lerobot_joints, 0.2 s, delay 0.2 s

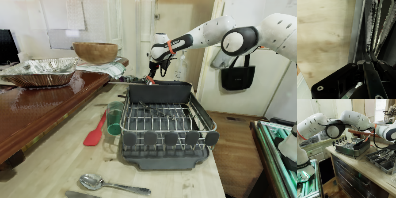R joints -24 67 3 -47 -5 127 -28, 786 -337 36, 20 -11 -97, -9 99 -13, 6. Camera 387 614 397, 36 -82 -44, -91 -41 3
{"j1.pos": -24.3, "j2.pos": 66.5, "j3.pos": 2.8, "j4.pos": -47.1, "j5.pos": -4.8, "j6.pos": 127.1, "j7.pos": -27.6, "grip.pos": 7}

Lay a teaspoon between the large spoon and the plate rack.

{"j1.pos": -24.1, "j2.pos": 63.3, "j3.pos": 2.7, "j4.pos": -47.6, "j5.pos": -5.1, "j6.pos": 124.0, "j7.pos": -27.5, "grip.pos": 0}
